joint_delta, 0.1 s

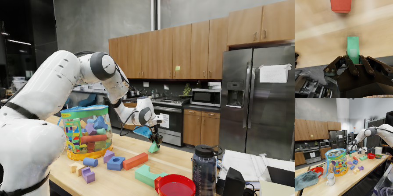R joints 11 42 -12 -101 4 159 18, 729 -12 36, 28 -9 -96, 32 95 0, 31. Camera -173 -478 490, 86 50 -14, 50 -87 -3

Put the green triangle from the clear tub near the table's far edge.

R500500500500500500500529
